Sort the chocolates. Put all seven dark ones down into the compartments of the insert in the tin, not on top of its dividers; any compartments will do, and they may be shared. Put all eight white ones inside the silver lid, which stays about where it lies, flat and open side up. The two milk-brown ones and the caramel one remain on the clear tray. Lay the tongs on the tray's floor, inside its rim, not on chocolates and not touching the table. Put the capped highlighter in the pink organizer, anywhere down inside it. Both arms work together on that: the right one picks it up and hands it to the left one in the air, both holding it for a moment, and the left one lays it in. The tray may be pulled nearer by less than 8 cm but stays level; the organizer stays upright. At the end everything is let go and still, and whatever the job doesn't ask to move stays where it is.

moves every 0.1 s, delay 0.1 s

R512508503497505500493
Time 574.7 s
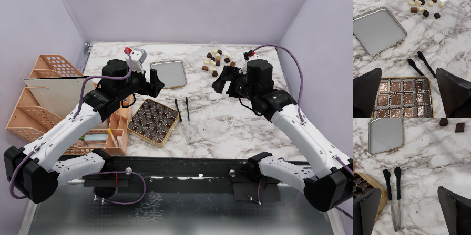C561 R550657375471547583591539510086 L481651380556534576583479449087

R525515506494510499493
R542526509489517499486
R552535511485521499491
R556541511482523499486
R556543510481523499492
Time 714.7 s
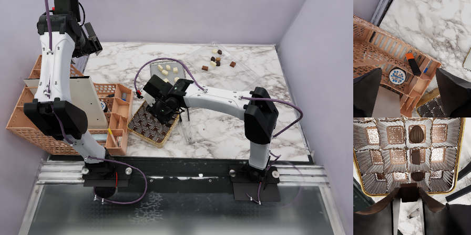C561 R486687352459589520548502588025 L410642400469577556588500548086

R502524495499502497490
R505522501500503499490
R504517502501503499490
R504513502
R504508502
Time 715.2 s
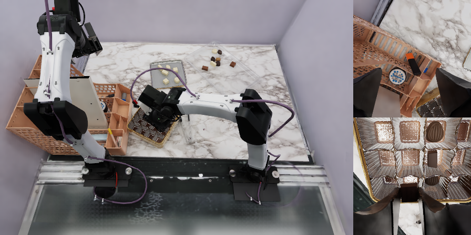C561 R484693348461590518547503588025 L410642400469577556588500548086

R504507502
R505507501
R505507501
R505506501
R504503501
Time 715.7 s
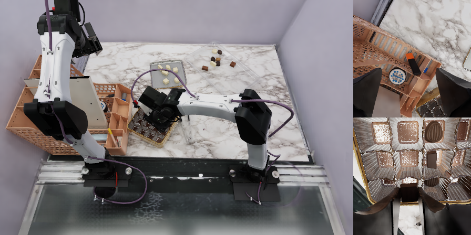C561 R485695348461590519548502588025 L410642400469577556588500548086

hold
hold
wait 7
R500503499
R500508499500498500490
R500507499
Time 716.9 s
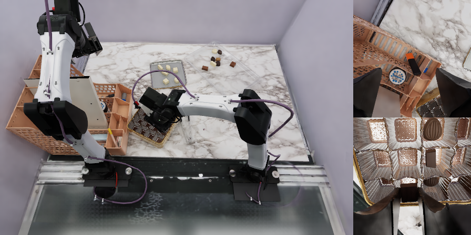C561 R486696348462591519549502587025 L410642400469577556588500548086

R499504499
R497501500
R498500500
hold
hold
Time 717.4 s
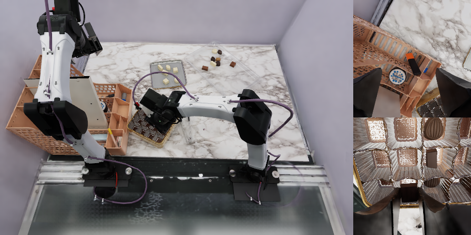C561 R486697348462590520549502587025 L410642400469577556588500548086

R499501499500499500514
R499501499500499500509
R499501499500499500508
hold
hold
hold
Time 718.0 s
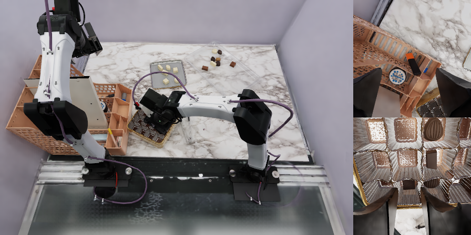C561 R486697348462590520549501587033 L410642400469577556588500548086

hold
R500484500501500504500
R499468502503500508500
R504453513505501512500
R508440524508502516500
R521452545508503514500
R531471560507504511500
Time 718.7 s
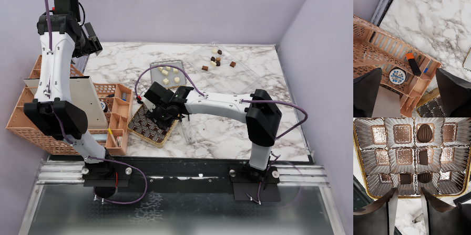C561 R487687352454585524549502587033 L410642400469577556588500548086

R537490568506504506504
R538500570505503504500
R534499567505501504505
R531497567506500506500
R530500567505499505500
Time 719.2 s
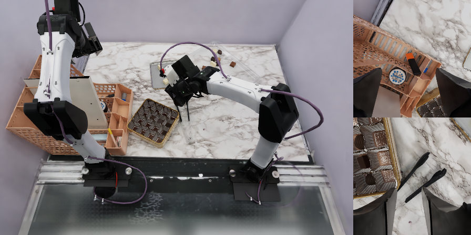C561 R505683379452580535559500581038 L410642400469577556588500548086

R529501570505499505500
R527499573506500506500
R525495574508500507500
R525494574508500507500
R526495575508499507500
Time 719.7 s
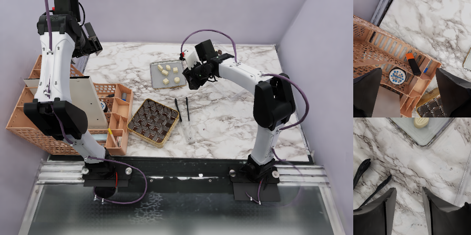C561 R523687404452578541564499577038 L410642400469577556588500548086

R525497573508499507500
R526499570507500506500
R524500564507500506500
R521499560506499506500
R519499554505499505500
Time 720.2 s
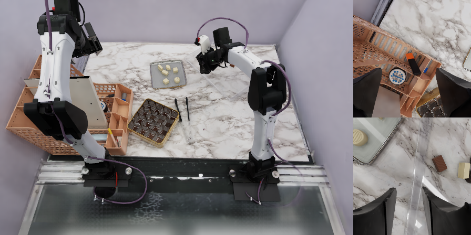C561 R537690431451572549568497573038 L410642400469577556588500548086

R518499550505499505500
R517501542503500504500
R516503536501500504500
R514502531500499503500
R511502527500499503500
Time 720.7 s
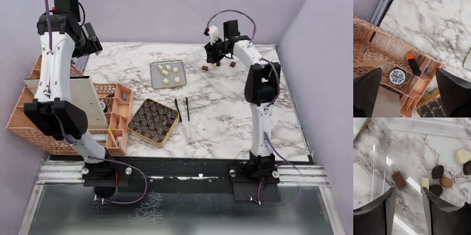C561 R547691451450567555571495570038 L410642400469577556588500548086

R508502518499499503500
R505502510498499503500
R501501503498498502500
R498499500498498502500
R497498498498498502500
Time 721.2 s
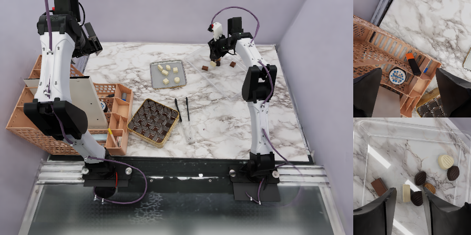C561 R551693458450566557572495569038 L410642400469577556588500548086

R496498499
R497499499
R497499499
R497500499
hold
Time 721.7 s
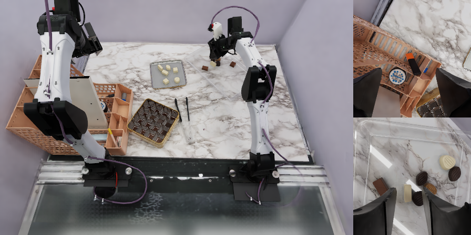C561 R551692458449566555571496570038 L410642400469577556588500548086

hold
hold
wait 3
R502506499500497500500
R502513498500494500500
R503517497499492500495
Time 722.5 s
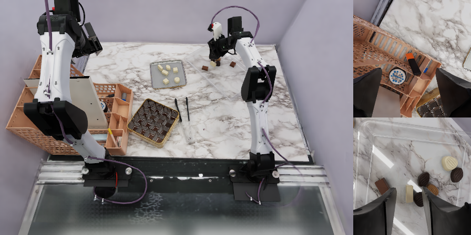C561 R550692457447565554570497572038 L410642400469577556588500548086

R503520496499492500495
R501519496498493500494
R499514496499493500500
R498508496499495500500
R497504497500496500500
